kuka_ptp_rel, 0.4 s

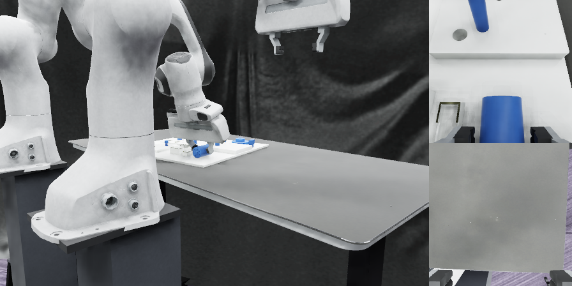R joints -9 -32 -12 -154 -8 123 29, 335 -386 300, 0 0 -100, 0 -100 0, 78. L joints -45 27 14 -137 76 173 -73, 391 -29 31, 34 6 -94, 18 -98 0, 44. Camera -312 -802 235, 69 70 -18, 72 -70 0

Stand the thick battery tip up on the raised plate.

L: PTP_REL {A1 -0.02, A2 -0.05, A3 0.03, A4 -0.06, A5 0.11, A6 0.16, A7 -0.19}
L: GRIP(0.0)
